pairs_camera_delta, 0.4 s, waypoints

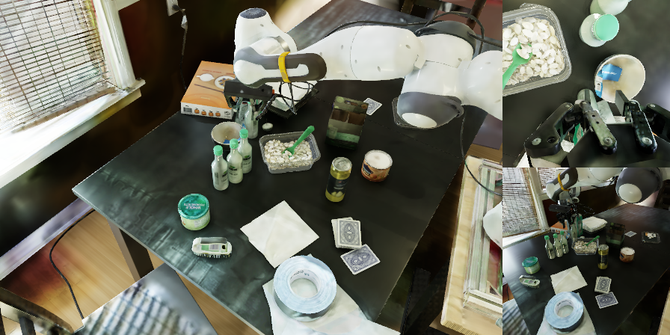R -19 -167 1255, -7 65 75, -99 -11 1, 43. Camera 955, 0 -68 -73

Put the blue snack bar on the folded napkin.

position x=-6 y=+44 z=+54 rotation rx=+0.1 ry=-2.1 rz=-2.0 grip=+1
